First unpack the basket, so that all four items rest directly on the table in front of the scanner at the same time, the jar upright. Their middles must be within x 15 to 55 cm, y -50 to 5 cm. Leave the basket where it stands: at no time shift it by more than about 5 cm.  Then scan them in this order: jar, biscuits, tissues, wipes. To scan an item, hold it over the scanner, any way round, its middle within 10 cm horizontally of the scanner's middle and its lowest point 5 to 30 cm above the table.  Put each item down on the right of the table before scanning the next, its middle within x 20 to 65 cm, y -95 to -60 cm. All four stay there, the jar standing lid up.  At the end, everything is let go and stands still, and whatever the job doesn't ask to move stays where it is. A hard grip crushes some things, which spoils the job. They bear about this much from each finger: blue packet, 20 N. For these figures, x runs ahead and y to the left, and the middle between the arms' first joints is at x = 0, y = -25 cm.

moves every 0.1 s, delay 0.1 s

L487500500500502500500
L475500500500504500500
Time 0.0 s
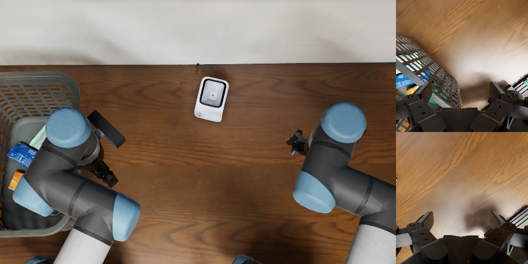C571 R567767325502600500575498434085 L440771323498600499573501431085

L452499500500508499500
L434499500500511499500
L417499500500513499500
L405498500500515499500
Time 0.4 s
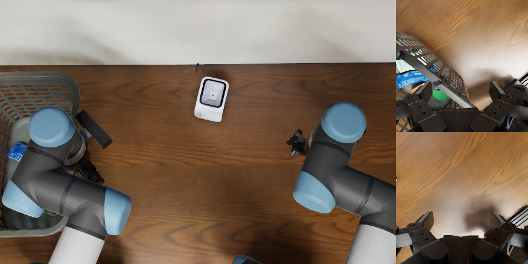C571 R567767325502600500575498434085 L428770323498600499568501427085

L398498499500516499500
L394498499500517499500
L397499498501517499500
L400499498501516499500
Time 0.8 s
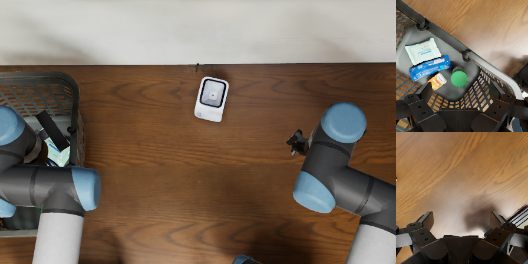C571 R567767325502600500575498434085 L404770324499600499558500418085

L415499498500514499500
L428500498500511499500
L451500499500508499500
L469500499500505499500
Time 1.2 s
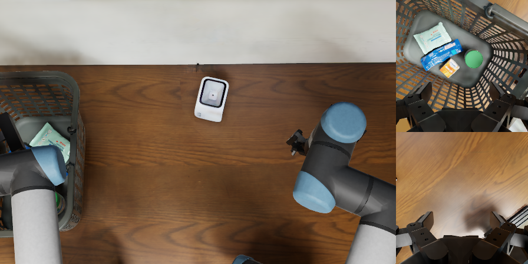C571 R567767325502600500575498434085 L384769323500600500548500412085

L483501499
L492501499
L496501500
hold
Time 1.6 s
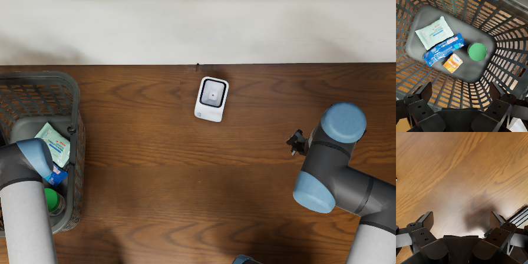C571 R567767325502600500575498434085 L380769323500600500546500411085

hold
hold
hold
hold
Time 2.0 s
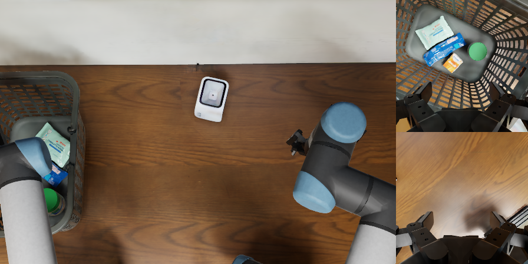C571 R567767325502600500575498434085 L380770323500600500546500411085

hold
L504510498500506499500
L507520496500511498500
L513539492500522496500
L518554489500530494500
L522568486500539493500
L525578484500544491500
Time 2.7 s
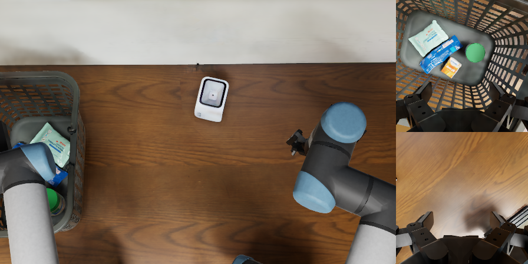C571 R567767325502600500575498434085 L383779322504600500528499404085

L527584482500547491500
L528587482500549490500
L527585482500548490500
L526582482500546491500
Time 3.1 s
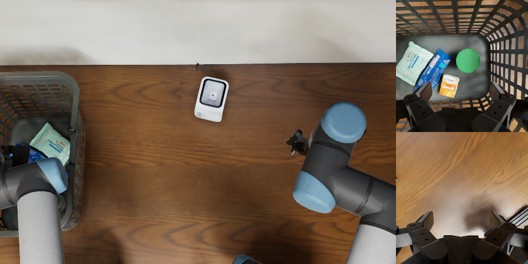C571 R567767325502600500575498434085 L389799318511599497490498401085

L522570484500539492500
L519559486500533493500
L514541490499523495500
L509526493499515497500
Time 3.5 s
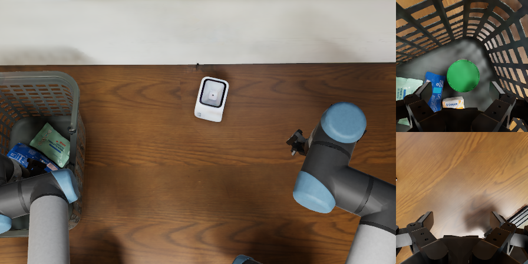C571 R567767325502600500575498434085 L394815315515599493459500409085

L506515495499508499500
L503508497500504499500
L502505497
L501503498
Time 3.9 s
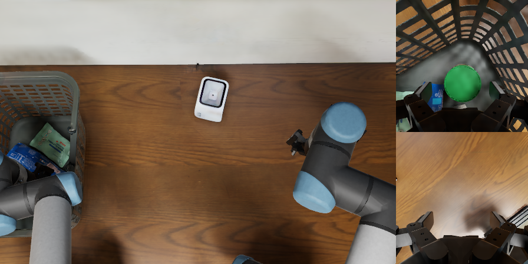C571 R567767325502600500575498434085 L395818314516598492453500412085

L501502498
hold
hold
hold
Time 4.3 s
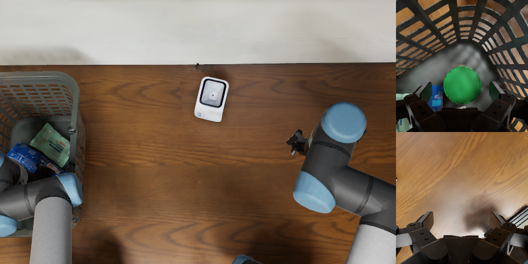C571 R567767325502600500575498434085 L395819314517598492452500412085

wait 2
L499510500
L498520499499500500500
L498531499
L498539499
L498537499
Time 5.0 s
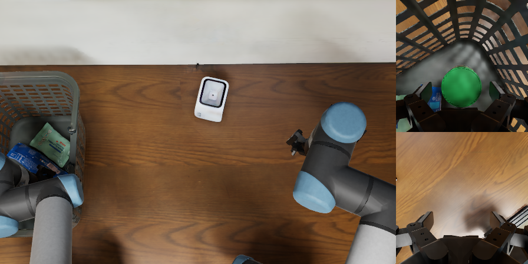C571 R567767325502600500575498434085 L395824314517598491453500412085

L499534499
L499524499
L499516499
L499509500500500500465
